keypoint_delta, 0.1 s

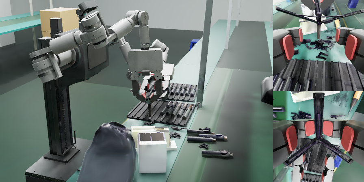R 63 656 1635, 6 100 -2, -99 6 12, 3. L 95 683 1775, -23 41 -88, -96 8 28, 106. Camera 852, 0 34 94, 100 0 0

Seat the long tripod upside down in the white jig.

R500491495495501495504500493 L500500500
